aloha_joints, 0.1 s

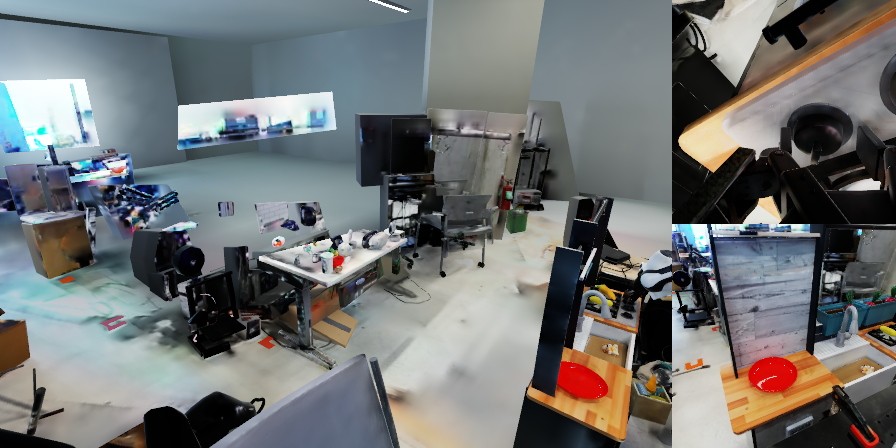R joints -48 91 0 -45 -3 159 -14, 544 -612 29, 24 -29 -92, 54 83 -12, 51. Camera 553 1550 992, 65 -69 -33, -73 -69 0
[-0.843, 1.585, 0.003, -0.786, -0.055, 2.769, -0.238, 0.58]

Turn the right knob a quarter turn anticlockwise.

[-0.849, 1.588, 0.012, -0.781, -0.061, 2.772, -0.263, 0.58]
